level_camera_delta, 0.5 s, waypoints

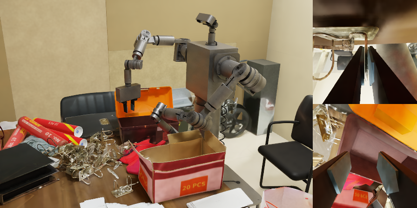R -167 727 1901, 1 100 -1, 77 0 64, 42. L 178 881 1705, 67 72 19, -28 0 96, 5. Camera 934, 0 34 94, 100 0 0

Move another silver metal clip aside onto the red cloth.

R500500503500500499498 L500500500500500500525
